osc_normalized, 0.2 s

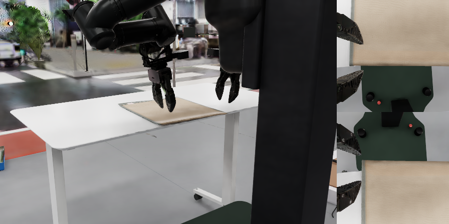R 195 -142 55, 2 20 -98, 100 -8 0, 57. L 219 144 55, 0 -20 -98, -100 6 -1, 59. Camera -814 881 378, 78 -57 -25, -59 -81 0

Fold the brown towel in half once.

[-0.033, 0.013, -0.025, -0.016, 0.015, 0.011, -0.21, -0.019, 0.000, -0.019, 0.011, -0.002, -0.011, -0.22]
